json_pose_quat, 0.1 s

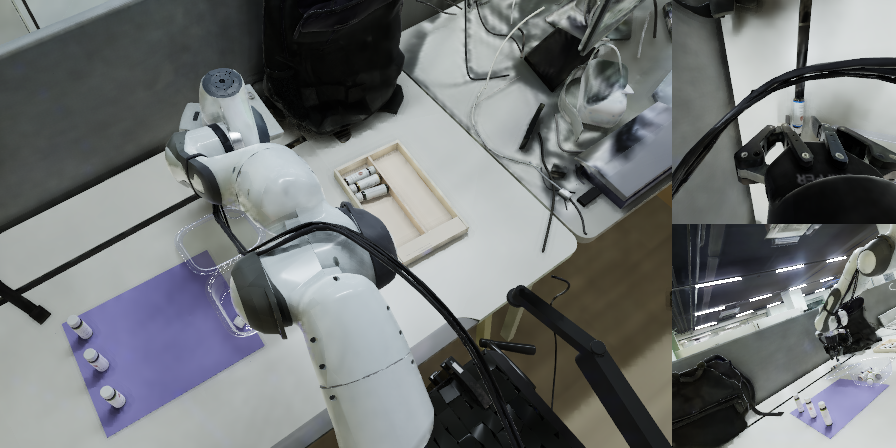R 813 -165 52, 24 -1 -97, -97 3 -24, 36. Camera 37 102 1117, 41 -30 -86, -59 -81 0
{"arm": {"position": [0.813, -0.165, 0.052], "rotation": [0.083, -0.692, 0.712, -0.085], "gripper": 0.036}}

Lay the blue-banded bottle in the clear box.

{"arm": {"position": [0.814, -0.163, 0.044], "rotation": [0.084, -0.694, 0.710, -0.085], "gripper": 0.035}}
